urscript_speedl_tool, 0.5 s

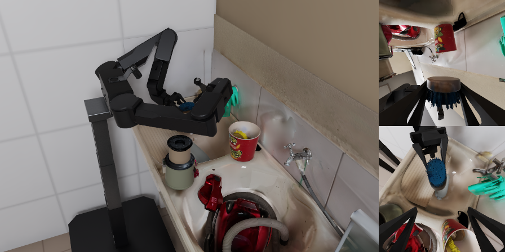R 73 845 1435, -29 82 49, 68 -18 71, 99. L -29 924 1522, 86 21 -46, 50 -16 85, 56. Camera 1393, 0 56 83, 100 0 0

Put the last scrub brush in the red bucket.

speedl(in_tool([0.050, -0.015, 0.157, 0.16, 0.19, -0.19]), a=5) # right
rq_move(0) # right
speedl(in_tool([0.000, 0.000, 0.000, 0.00, 0.00, 0.00]), a=5) # left
rq_move(216) # left
